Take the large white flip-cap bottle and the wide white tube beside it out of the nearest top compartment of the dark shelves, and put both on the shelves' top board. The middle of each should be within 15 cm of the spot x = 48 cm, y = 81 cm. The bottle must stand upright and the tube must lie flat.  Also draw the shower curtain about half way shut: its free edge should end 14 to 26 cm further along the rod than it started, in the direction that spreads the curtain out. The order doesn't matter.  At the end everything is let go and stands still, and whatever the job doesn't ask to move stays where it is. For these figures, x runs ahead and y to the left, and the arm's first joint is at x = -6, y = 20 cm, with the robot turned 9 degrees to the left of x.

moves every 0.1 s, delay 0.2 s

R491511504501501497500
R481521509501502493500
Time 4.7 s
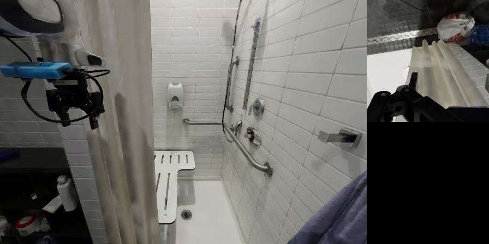C520 R427547350498600498401498515088e408463234

R472531513502503490500
R477526511502503491500
R478527512502503490500
R480528513502504489500
R477531515503505488500
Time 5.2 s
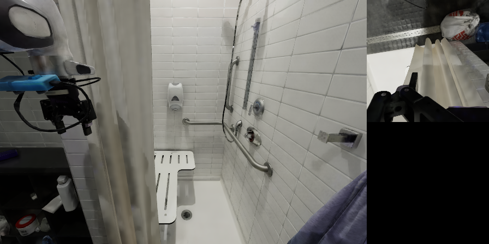C520 R419555353505600498402505517088e406462236

R482525512502503490500
R480526513502503490500
R479527514503504490500
R475531517503504489500
R481525513503503491500
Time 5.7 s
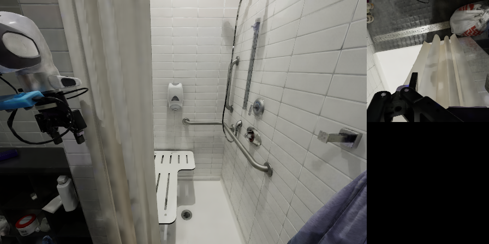C520 R410564356516599500404516522088e404461243

R480527514502503491500
R480528516503504490500
R476531518504504489500
R481524516503503492500
R478525519503503493500
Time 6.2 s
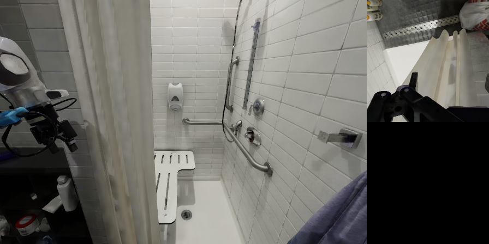C520 R401575359528596502407527526088e402459253

R477525522504504492500
R473529524505504491500
R477524521504503494500
R474526521504503495500
R474527523505503495500
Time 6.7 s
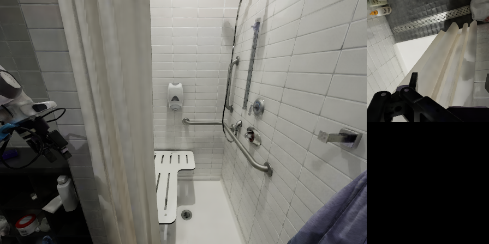C520 R393585363539592504411536530088e402459266

R470531524507503494500
R475525520505503496500
R474527519505503497500
R473527520506503496500
R469530521508503494500
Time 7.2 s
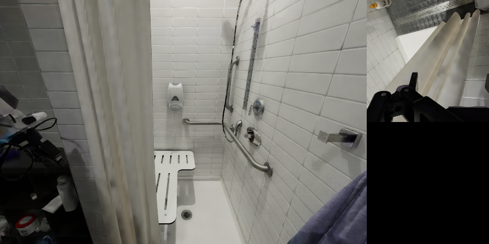C520 R384595368544589510414538534088e403461283

R474524516506503495500
R472526516507503496500
R472527519509503496500
R470530522511503495500
R477524518508502496500
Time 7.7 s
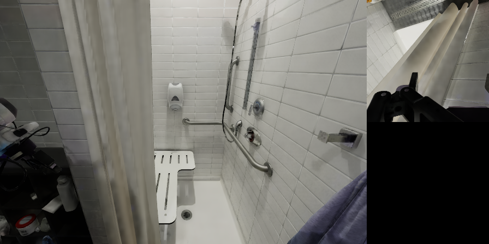C520 R374605372548586517417539539088e402467298

R476526519509502496500
R475528521511502497500
R471531523513502496500
R477525518510502497500
R475527519511501497500
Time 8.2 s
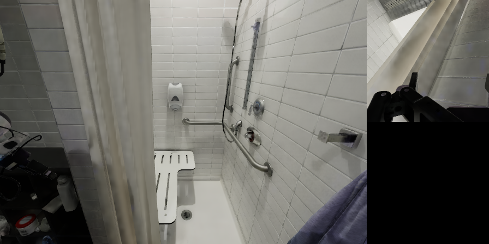C520 R365615376551582526418536545088e398475310

R474528521514501498500
R471530524516500498500
R477524519513501498500
R475526519513500498500
R473527521515500498500
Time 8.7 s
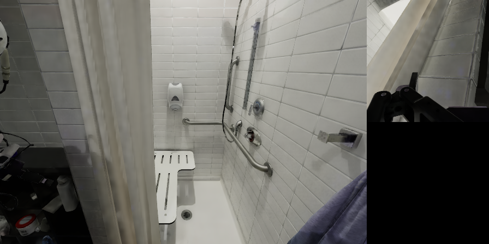C520 R355625380552577538419531550088e390484319

R469530523517500499500
R475524519514500499500
R474527519514500499500
R472528521516500499500
R469531524518500499500
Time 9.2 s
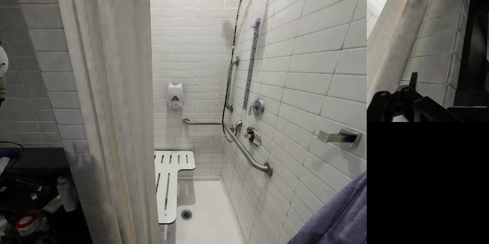C520 R346634384552570549418523553088e380495324

R475525519514500499500
R473527519514500499500
R471528521516499499500
R469528523517499499500
R474524519514499499500
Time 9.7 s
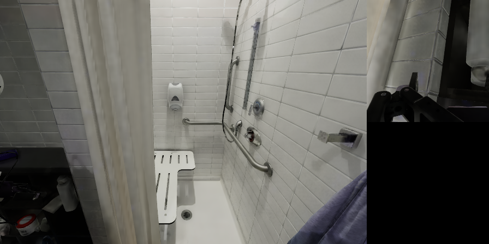C520 R337644388552561561418514556088e370508325

R476523517513500499500
R479519517512500499500
R481516517511500500500
R483514516510500500500
R485512514509499499500
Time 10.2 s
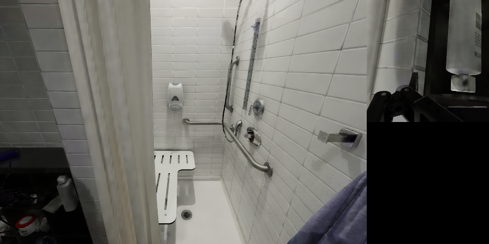C520 R330652392551552569418507556088e361520324

R487509513508499499500
R489507512508499499500
R489506511507500499500
R490505510507500499500
R490505510507500500500
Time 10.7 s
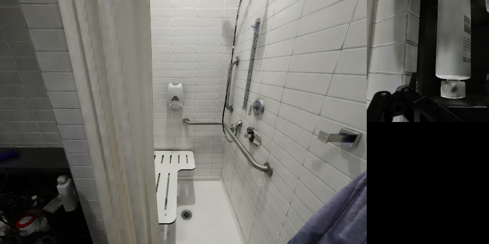C520 R326656394551547572417503556088e357528323

R492503509506499500500
R494501508504499499500
R496499507503500499500
R497498507503500499500
R497497507503500499500
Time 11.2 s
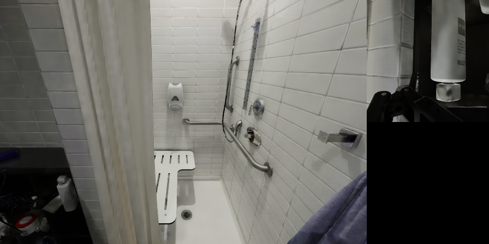C520 R324658395551545574417501556088e355532322

R498498506503499499500
R498499504
R499500503
hold
hold
